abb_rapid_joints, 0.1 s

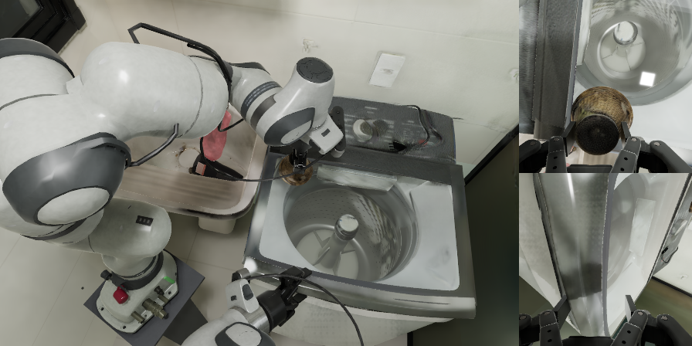R joints 5 -47 105 -166 -10 142 15, 188 -68 420, 84 -27 -47, 53 21 82, 71. L joints 25 -13 -52 -142 -7 137 38, 435 107 520, 9 4 -99, -86 -50 -10, 59. Camera -61 -96 1282, 45 29 -84, 55 -84 0
T_ROB_R: MoveAbsJ [5.2,-46.8,104.6,-166.4,-9.8,142.3,15.2], vmax, fine, tool0;
T_ROB_R: g_MoveTo 71.1;
T_ROB_L: MoveAbsJ [25.5,-12.7,-52.0,-141.6,-7.1,137.4,37.8], vmax, fine, tool0;
T_ROB_L: g_MoveTo 58.9;

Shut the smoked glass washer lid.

T_ROB_R: MoveAbsJ [3.5,-47.3,106.8,-165.9,-9.6,142.9,16.2], vmax, fine, tool0;
T_ROB_R: g_MoveTo 70.9;
T_ROB_L: g_MoveTo 18.7;
